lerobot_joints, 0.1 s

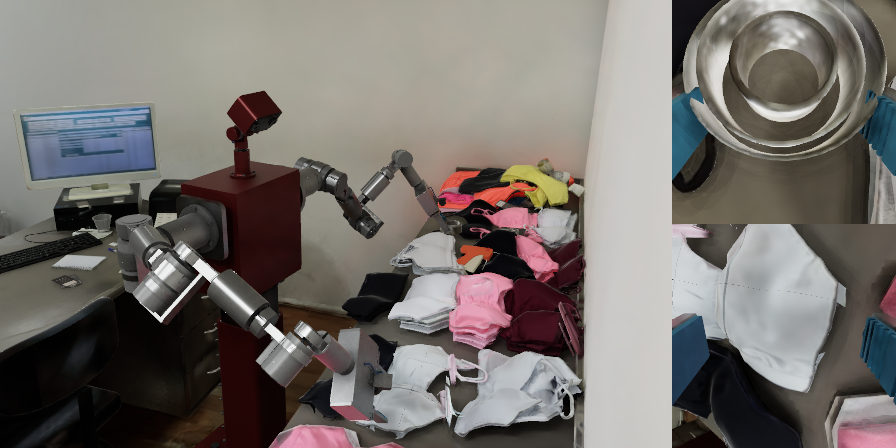R joints 1 60 130 38 -1 65 -39, 523 -270 103, 13 65 -75, 31 -75 -59, 74. L joints -78 -42 19 -98 -49 102 15, 215 823 61, 51 26 -82, 46 -89 0, 70. Torso joints 84. Base. Camera 989 -1218 848, -48 80 -34, 86 52 0
{"right_j1.pos": 1.3, "right_j2.pos": 60.2, "right_j3.pos": 130.5, "right_j4.pos": 38.4, "right_j5.pos": -1.3, "right_j6.pos": 64.6, "right_j7.pos": -39.0, "right_grip.pos": 100, "left_j1.pos": -78.5, "left_j2.pos": -41.7, "left_j3.pos": 19.1, "left_j4.pos": -97.7, "left_j5.pos": -49.0, "left_j6.pos": 101.7, "left_j7.pos": 14.7, "left_grip.pos": 94, "t1.pos": 84.3, "forward.pos": 0.0, "left.pos": 0.0, "turn_left.pos": 0.0}

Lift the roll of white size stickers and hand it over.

{"right_j1.pos": 1.3, "right_j2.pos": 60.2, "right_j3.pos": 130.5, "right_j4.pos": 38.4, "right_j5.pos": -1.3, "right_j6.pos": 64.6, "right_j7.pos": -39.0, "right_grip.pos": 100, "left_j1.pos": -75.8, "left_j2.pos": -38.4, "left_j3.pos": 17.4, "left_j4.pos": -97.7, "left_j5.pos": -53.4, "left_j6.pos": 101.6, "left_j7.pos": 14.2, "left_grip.pos": 74, "t1.pos": 84.3, "forward.pos": 0.0, "left.pos": 0.0, "turn_left.pos": 0.0}
